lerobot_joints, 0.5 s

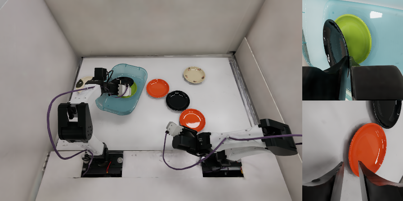R joints 83 67 25 -23 45 4, 144 -134 55, 73 18 -66, 66 -44 61, 28. L joints -1 90 59 -27 33 92, 386 237 107, 43 -56 -71, -84 4 -54, 3. Camera -167 45 906, 51 1 -86, 0 -100 -1
{"right_j1.pos": 82.5, "right_j2.pos": 67.3, "right_j3.pos": 24.6, "right_j4.pos": -22.7, "right_j5.pos": 44.8, "right_j6.pos": 4.3, "right_grip.pos": 32, "left_j1.pos": -1.3, "left_j2.pos": 90.4, "left_j3.pos": 59.1, "left_j4.pos": -26.7, "left_j5.pos": 33.3, "left_j6.pos": 92.1, "left_grip.pos": 4}

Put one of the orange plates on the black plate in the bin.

{"right_j1.pos": 82.5, "right_j2.pos": 67.3, "right_j3.pos": 24.6, "right_j4.pos": -22.7, "right_j5.pos": 44.9, "right_j6.pos": 4.3, "right_grip.pos": 32, "left_j1.pos": -1.2, "left_j2.pos": 90.2, "left_j3.pos": 57.8, "left_j4.pos": -23.4, "left_j5.pos": 36.2, "left_j6.pos": 92.6, "left_grip.pos": 0}
